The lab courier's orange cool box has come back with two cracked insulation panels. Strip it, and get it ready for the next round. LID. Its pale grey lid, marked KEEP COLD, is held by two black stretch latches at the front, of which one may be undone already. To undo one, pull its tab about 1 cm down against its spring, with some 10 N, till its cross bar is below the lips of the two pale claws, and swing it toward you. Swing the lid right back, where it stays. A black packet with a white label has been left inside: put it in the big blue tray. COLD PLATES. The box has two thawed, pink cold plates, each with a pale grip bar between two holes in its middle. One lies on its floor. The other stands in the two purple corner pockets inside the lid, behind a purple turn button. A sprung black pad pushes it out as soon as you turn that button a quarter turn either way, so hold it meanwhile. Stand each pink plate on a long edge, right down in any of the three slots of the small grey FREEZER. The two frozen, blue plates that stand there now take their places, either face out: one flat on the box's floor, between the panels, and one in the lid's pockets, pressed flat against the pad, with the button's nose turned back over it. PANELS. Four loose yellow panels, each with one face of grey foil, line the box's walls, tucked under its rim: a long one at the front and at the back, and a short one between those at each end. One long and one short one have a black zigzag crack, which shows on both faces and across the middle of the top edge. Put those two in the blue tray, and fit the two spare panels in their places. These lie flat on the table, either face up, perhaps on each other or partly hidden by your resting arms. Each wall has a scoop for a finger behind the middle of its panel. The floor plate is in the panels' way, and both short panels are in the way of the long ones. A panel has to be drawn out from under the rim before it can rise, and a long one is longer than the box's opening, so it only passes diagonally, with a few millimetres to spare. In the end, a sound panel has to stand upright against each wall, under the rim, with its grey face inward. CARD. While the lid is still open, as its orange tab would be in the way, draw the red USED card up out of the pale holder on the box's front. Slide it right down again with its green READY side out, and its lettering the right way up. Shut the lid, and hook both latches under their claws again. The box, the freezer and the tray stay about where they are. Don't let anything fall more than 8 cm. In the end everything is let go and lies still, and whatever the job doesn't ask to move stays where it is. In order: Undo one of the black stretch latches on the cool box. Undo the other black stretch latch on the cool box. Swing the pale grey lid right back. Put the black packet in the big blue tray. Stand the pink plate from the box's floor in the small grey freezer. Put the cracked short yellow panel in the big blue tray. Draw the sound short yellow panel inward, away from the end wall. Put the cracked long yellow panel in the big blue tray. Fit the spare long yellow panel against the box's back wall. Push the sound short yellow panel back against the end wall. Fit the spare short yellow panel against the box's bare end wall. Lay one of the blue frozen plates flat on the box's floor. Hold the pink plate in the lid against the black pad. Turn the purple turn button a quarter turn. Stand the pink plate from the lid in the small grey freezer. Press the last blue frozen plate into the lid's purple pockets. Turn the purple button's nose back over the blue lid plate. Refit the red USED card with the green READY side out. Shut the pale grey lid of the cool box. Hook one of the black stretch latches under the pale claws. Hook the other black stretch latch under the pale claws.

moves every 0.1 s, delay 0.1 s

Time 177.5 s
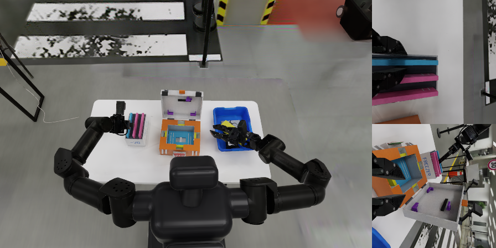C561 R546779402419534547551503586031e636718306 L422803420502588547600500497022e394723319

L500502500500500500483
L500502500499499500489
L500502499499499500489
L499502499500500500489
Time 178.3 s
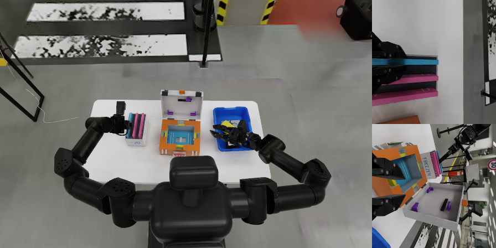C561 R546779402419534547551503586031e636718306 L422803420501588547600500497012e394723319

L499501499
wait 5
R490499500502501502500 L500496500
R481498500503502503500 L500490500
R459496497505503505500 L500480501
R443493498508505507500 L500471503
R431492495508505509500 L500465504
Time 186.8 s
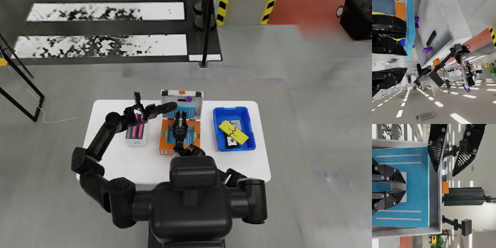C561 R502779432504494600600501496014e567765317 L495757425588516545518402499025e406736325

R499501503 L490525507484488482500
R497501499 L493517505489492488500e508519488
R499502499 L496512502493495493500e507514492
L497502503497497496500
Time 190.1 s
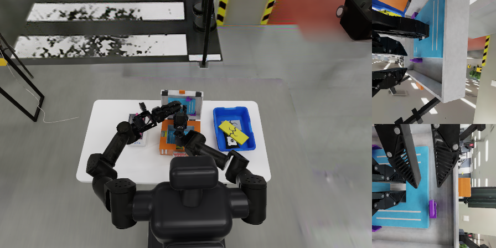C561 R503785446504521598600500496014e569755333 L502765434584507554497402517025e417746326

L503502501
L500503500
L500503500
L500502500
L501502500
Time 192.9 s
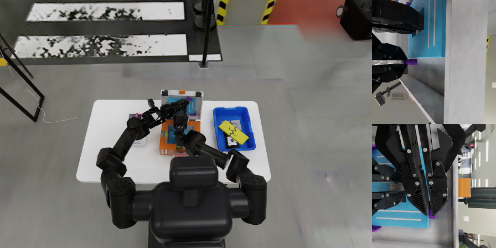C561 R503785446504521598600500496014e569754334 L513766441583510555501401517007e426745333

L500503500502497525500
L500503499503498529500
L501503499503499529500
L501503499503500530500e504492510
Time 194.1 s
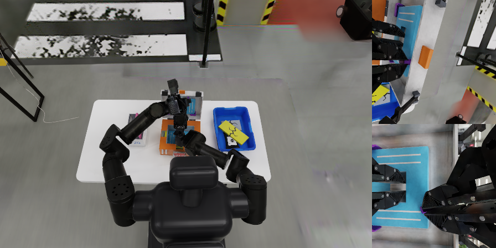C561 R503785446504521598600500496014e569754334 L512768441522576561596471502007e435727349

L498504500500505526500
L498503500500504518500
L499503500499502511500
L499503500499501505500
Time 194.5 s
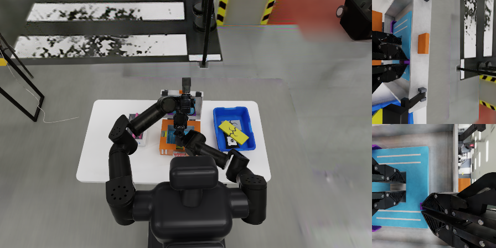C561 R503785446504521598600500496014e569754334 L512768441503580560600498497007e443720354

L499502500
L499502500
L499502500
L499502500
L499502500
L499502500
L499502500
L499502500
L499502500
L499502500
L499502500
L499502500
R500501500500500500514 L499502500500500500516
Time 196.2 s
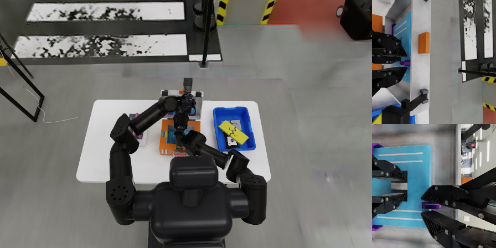C561 R503786446504521598600499496027e569755334 L512769441502580560600500496022e444720354

R498498500 L502499500
R498498500
hold
L499492495
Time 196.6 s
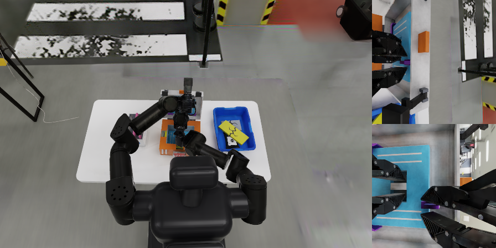C561 R503786446504521598600500496027e569755334 L512769441502580560600500496022e444720354

L499485489
R499497489 L493475480
R499495478 L487469472500502500500
R497494464497497498500 L465479472499507500500e450489488
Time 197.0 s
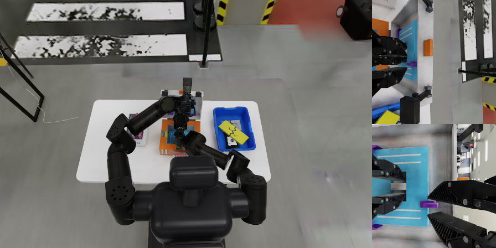C561 R503784443505520598600500495027e572755333 L510762435502580560600501496022e438719353

R496492455495495496500 L447492473499510500500e436487479
R495491463490487491485 L431499476499509502500
R493494472485480486485 L435500473499511501500
R497486481485478484489 L433499475499510501500
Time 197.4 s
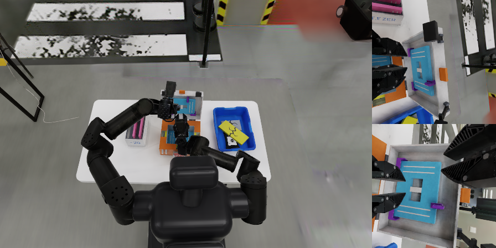C561 R502784427494534594599489510020e583753333 L488758423511582557598501481022e415715344

R496485482484478484500 L433500475498510501500
R499486482484479484500 L440500477498509501500
R498489481484478484500 L444499480499507501500
R499494480485479484500 L462499485500505501500
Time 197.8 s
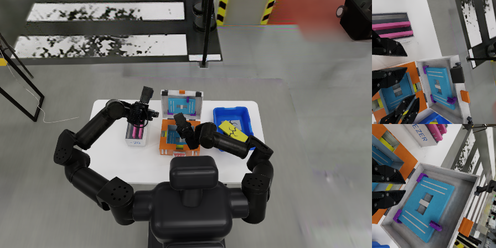C561 R500783417477562575585475547013e592739342 L463758413519583552594500466022e397710329

R502497479485480483500 L474500491500503501500
R501503475485480484500 L490501495
R501506474485480484500 L495500499
R502511469484481484500
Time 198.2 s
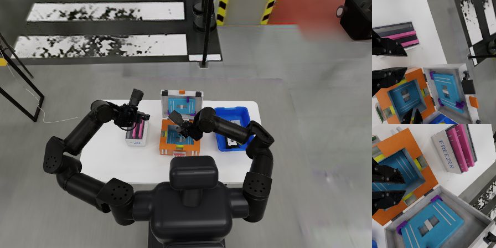C561 R499784403474585545554474580013e586724353 L454758410520583552593501462022e391708322

R502512468485482484500
R503515466485481484500
R502515466486481485500e471467513
R503515467486483485500e470464511
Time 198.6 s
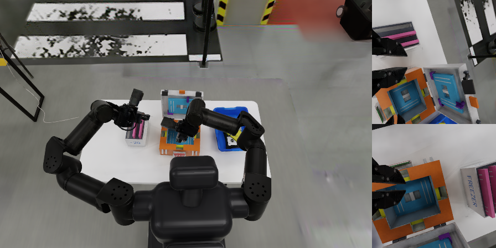C561 R499790389483597520528485595013e576716359 L454758410520583552593501462022e391708322

R506515471488483484500
R505523479491488489500
R504530487495492493500
R506530494498497496500e489495500
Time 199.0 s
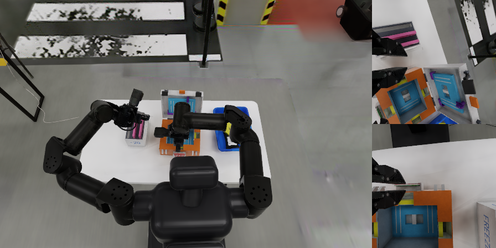C561 R499800376498600500504500600013e564706361 L454758410520583552593501462022e391708322

R503524498e493496500
R506512506
R503504503
R501500502
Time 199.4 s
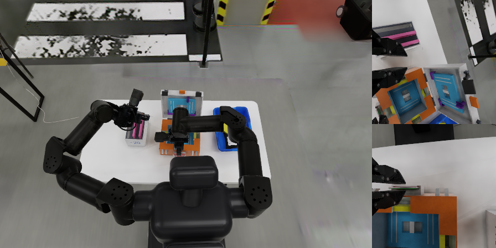C561 R500806376500600500504500600013e562705361 L454758410520583551593501462022e391708322

hold
hold
R501505501
R501510500
R500513499
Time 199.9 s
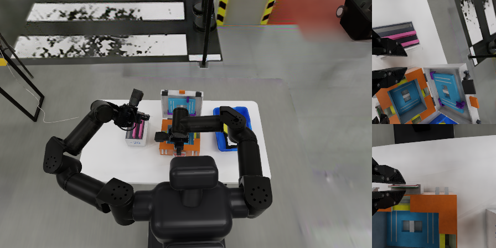C561 R500807376500600501504499600013e562706361 L454758410520583551593501462022e391708322

R500514499e494502499
R500508499e495499500
R502502502
R502500503501500499488
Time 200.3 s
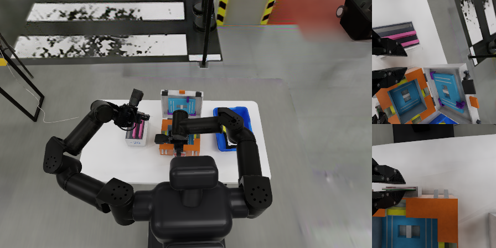C561 R499811375499600500504500600012e561707361 L454758410520583551593501462022e391708322

R502500503501500499488
R501500502500500499494
hold
hold
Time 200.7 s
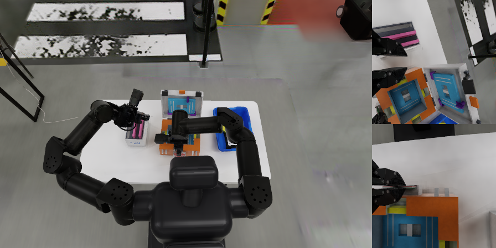C561 R500811376500600500504500600004e560706361 L454758410520583551593501462022e391708322

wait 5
R500493500
R500486500
R500474501500499500497
R499467501500498500497
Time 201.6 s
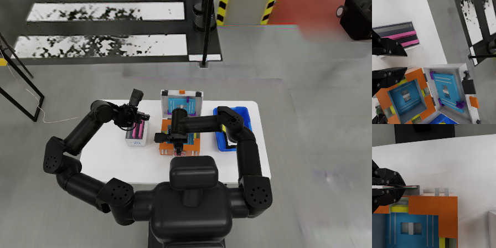C561 R500805376501600500503500600004e561702361 L454758410520583551593501462022e391708322

R499472501500488500497
R498480501501478501497
R501485499501466500497
R503486499500458499497
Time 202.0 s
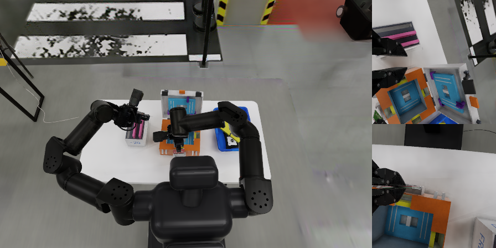C561 R498796376499600500472500596004e562691362 L454758410520583551593501462022e391708322

R506491499501455498497
R506496500501454499497e515485498
R506499498500454499497e518498500
R504501496499455499497
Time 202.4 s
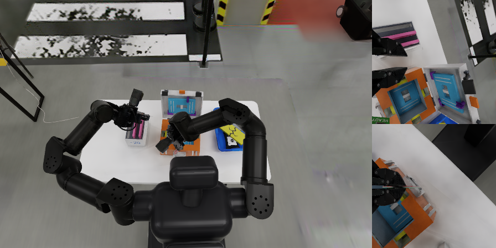C561 R499793377500600502417499555004e566681361 L454758410520583551593501462022e391708322

R503501497499455499497
R503500501500456500497e508510502
R502500501500456500497e507518503
R499501499498456500497
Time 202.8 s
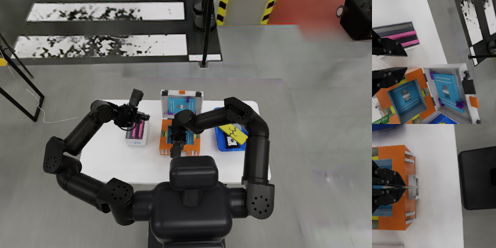C561 R500793376500600502401500489004e568683361 L454758410520583551593501462022e391708322

R498500500499455500497
R498500502500455500497e487516502
R499501501499455500497e488522502
R495502497498456501497
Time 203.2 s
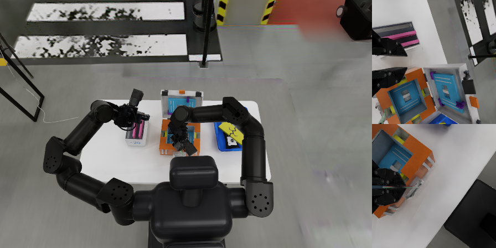C561 R501794377500600501432501427004e563688362 L454758410520583551593501462022e391708322

R495503497499458501497
R496505496498459501497
R496507493498467499497e492512500
R496508492498473496497e488505499
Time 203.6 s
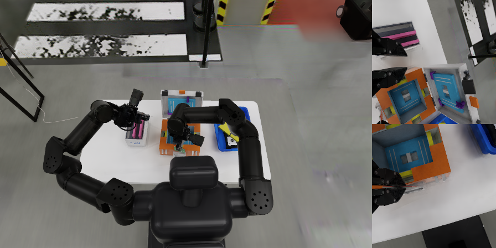C561 R500796378500600501483501402004e558695361 L454758410520583551593501462022e391708322

R497509491497485493497
R501509494499495491497
R497507492498500496497e497540497
R493504487496501500497
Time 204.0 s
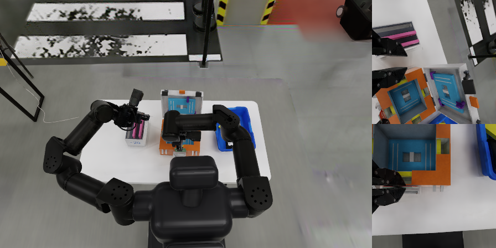C561 R500800376509600501496501400004e554703361 L454758410520583551593501462022e391708322

R497500497
hold
hold
hold
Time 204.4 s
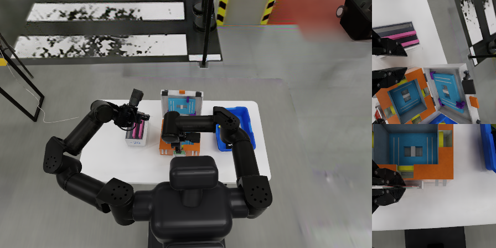C561 R500800375508600500496500400004e554706360 L454758410520583551593501462022e391708322

hold
R501502499500500500497
R502504500
R502507500
R501509500
R498506500
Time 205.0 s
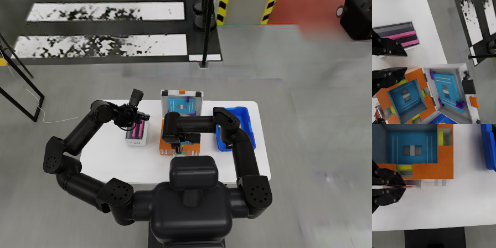C561 R500802375508600500496500400004e555707360 L454758410520583551593501462022e391708322

R494503501
R496504498499500502497
R501506498499500503497
R503508498500500505497
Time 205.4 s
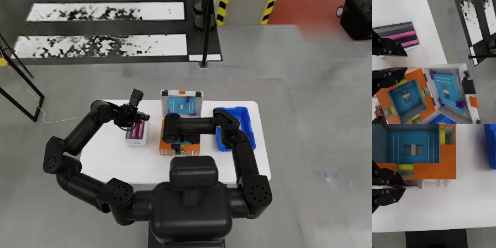C561 R499803376506600500496500400004e555709360 L454758410520583551593501462022e391708322

R503509498500500506497e519493503
R501511499500500504497e510488503
R501512500
R501513499500499501497
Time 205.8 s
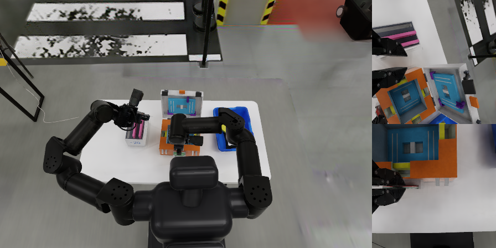C561 R500807376500600500496500400004e561708361 L454758410520583551593501462022e391708322

R500512500
R500507499e499496501
R500503499e499494501
hold
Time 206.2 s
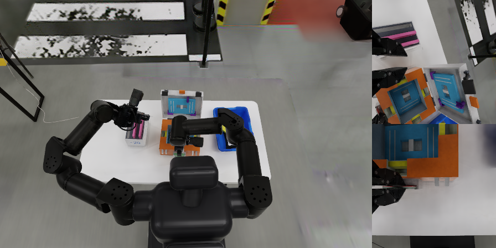C561 R500811376499600500497500400004e561708361 L454758410520583551593501462022e391708322

hold
hold
R500501500500500500514
R500500500500500500507
hold
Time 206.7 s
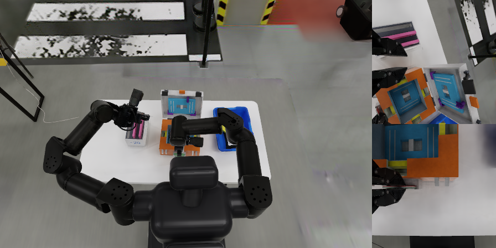C561 R500811375499600500497500400011e561708361 L454758410520583551593501462022e391708322

hold
R500492502 L503494504501498500534
R500484502 L506488508502496500534
R501472502500503501500e505477503 L517475518505493498524
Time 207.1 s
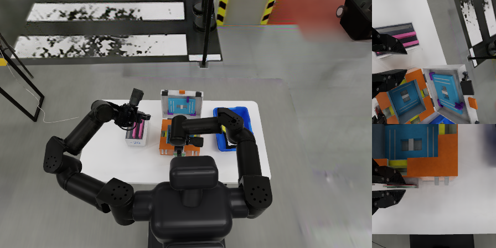C561 R500808375499600500497500400010e562705361 L455756411518583553594502465048e393708324

R503465501499506501500e507472503 L524465525507491498508
R509469504498516502500 L538466528508490498500
R513476501495525504500 L546470530509489497500
R517481501493529504500e531491500 L557483526507491497500
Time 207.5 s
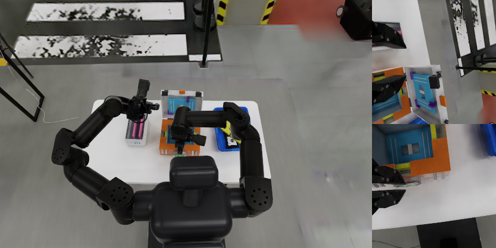C561 R503796374495600495474493404010e568699362 L468742423511575565598502481056e401708334

R517482500492531504500e534486498 L561491523506492498500
R520482503493531503500 L564499521505494498500
R521483501493531503500 L564502520505494499500
R520484499493530503500 L549511523504495499500
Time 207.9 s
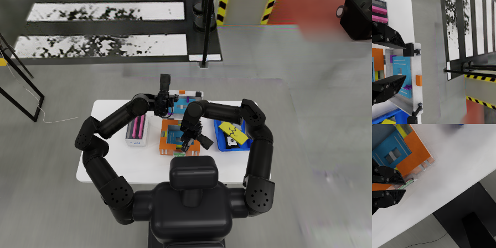C561 R510788372484598487435479427010e584696360 L493740433504569573600501494056e418712346

R520485498493530504500 L537518525503497499500
R520486498493530504500 L515519523501497500500
R520486497492530503500 L508517516e511495505
R518487498492531504500 L500509510e502493503
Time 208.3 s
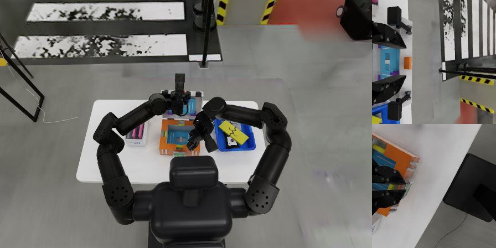C561 R517782372472595486411468467010e603695352 L503747442503567574600499496056e429714352

R518488499492531504500e543509471 L499502503
R519489499492530504500e540511469
R516489499492530505500
R516490501492530504500
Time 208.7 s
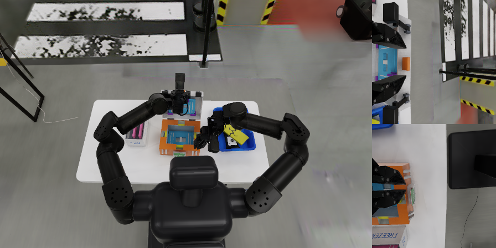C561 R524778373461592490408462510010e618696342 L502747442503567574600500496056e429713352

R516491502492531504500
R517493502492531504500 Le498492501
R516493502492530505500 Le498491501
R516494504492530505500 L498499501
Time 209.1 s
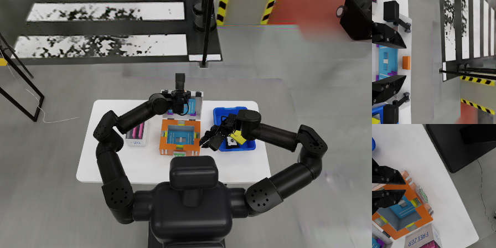C561 R531775375453588499426461555010e629697329 L503747442503567574600500496056e429712352

R516495505492531504500 L500500500
R516496506492531504500e512505477
R516496507492530504500e509505480
R516498508492531505500
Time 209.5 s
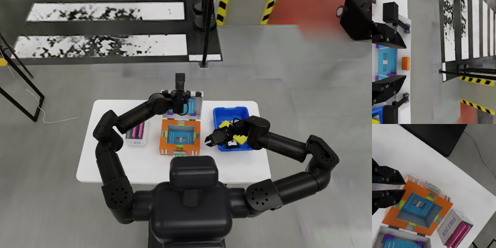C561 R539773378450586512463467587010e635698319 L502747442503567574600500496056e429711352

R516498510493531504500
R517500511493530504500 Le498492501
R516500513493530504500 Le498492501
R518502514492530503500
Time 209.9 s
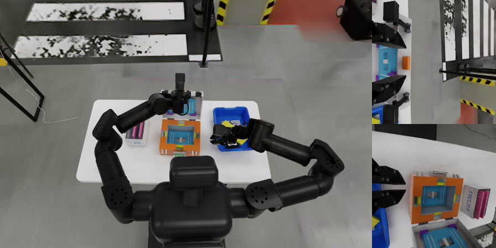C561 R546773382453585524510478597010e636698315 L502747442503567574600500496056e429710352

R518501516493530504500
R518501517493531504500
R519502516492531503500
R517502515493527503500
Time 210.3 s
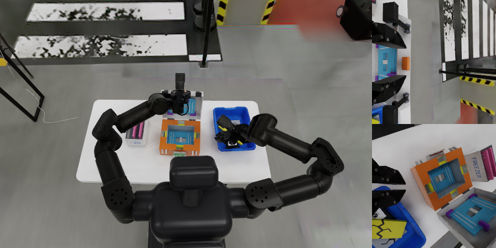C561 R554775388463586535559493581010e636698316 L502747442503567574600500496056e428709352

R515502514494524503500e499508502
R510501510496517502500e499508501 Le498493501
R506501507498510502500 Le498492501
R503500504500505501500
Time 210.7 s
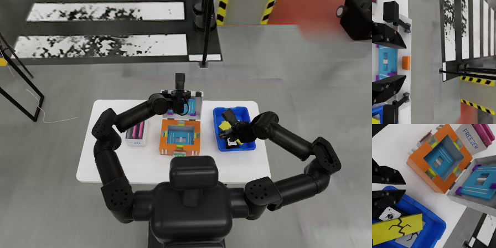C561 R558776391469587537577499564010e635700318 L502747442503567574600500496056e428708352

R502499502
hold
hold
hold
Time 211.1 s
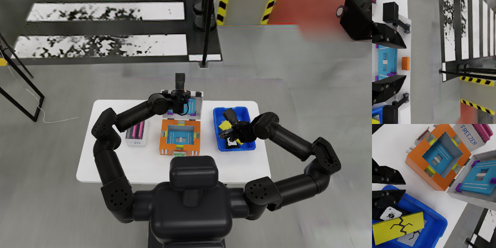C561 R559776392470587538579500562010e635700317 L502747442503567574600500496056e428707353

hold
hold
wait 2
L501505504
L502511509
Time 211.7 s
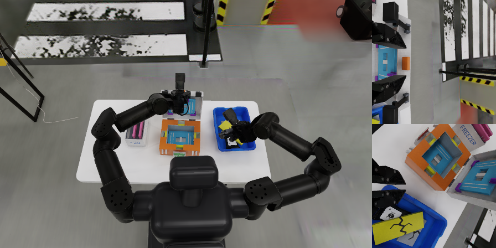C561 R559776392470587538579500562010e635700317 L503747443503567574600500496056e429707353

L502516512
L503518513
L502515511
L500512510
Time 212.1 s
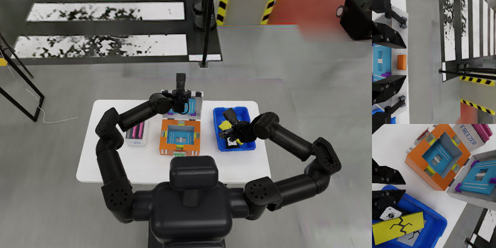C561 R559776392470587539579500562010e635700317 L504753448503567574600500496056e431708354

L500506506499499500460
L500504501499499500460
L501504498499501500460
L499505498499500501467
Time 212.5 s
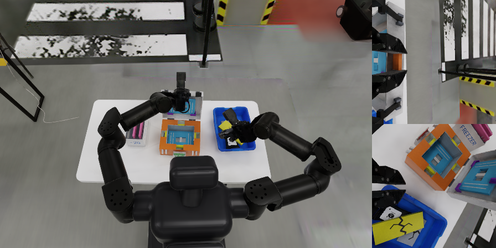C561 R559776392470587539579500562010e635700317 L504753450503566575600499497034e433709354

L499505498499500501467
L499505498499500501467
L499505498
L499505498
L499505498
L499505498
L499504492502500501490
L499502485504500501490
L499501475506501500490
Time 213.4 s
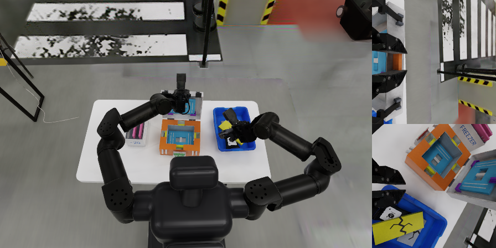C561 R559776392470587539579500562010e635700317 L504753448502563577600500497034e430711353

L498501468509501500490
L498503464509500500490
L498505462508500500490
L499506472505501500490
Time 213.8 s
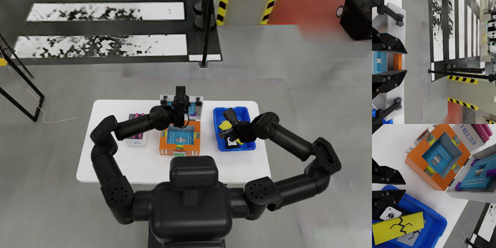C561 R559776392470587539579500562010e635700317 L503751436503553585600500497034e423716348

L499509473505501500490e489518488
L498510467506500500490
L499511471504500500490
L499513472503500500490
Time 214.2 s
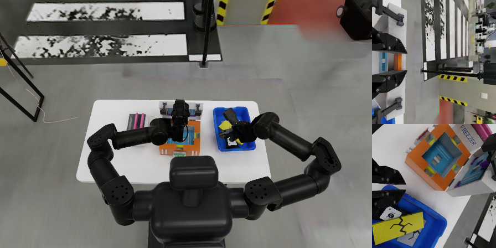C561 R559776392470587539579500562010e635700317 L503752424503543590600500497034e418723343

L499515467504500500490
L499515471503501500490
L499518471502501501490
L499520468502500501490
